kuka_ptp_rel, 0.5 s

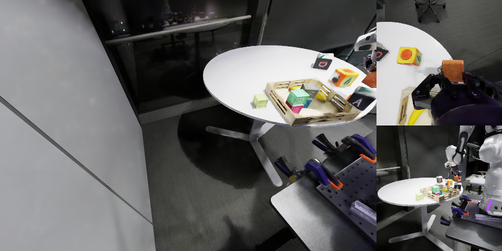R joints -33 16 -13 -134 -52 154 -70, 343 -433 143, -15 -45 -88, -94 33 -1, 48. Camera 139 544 543, 65 -24 -72, -43 -90 -8

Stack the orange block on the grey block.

PTP_REL {A1 9.80, A2 -1.14, A3 8.21, A4 5.26, A5 12.40, A6 -17.71, A7 13.39}
GRIP(8.7)
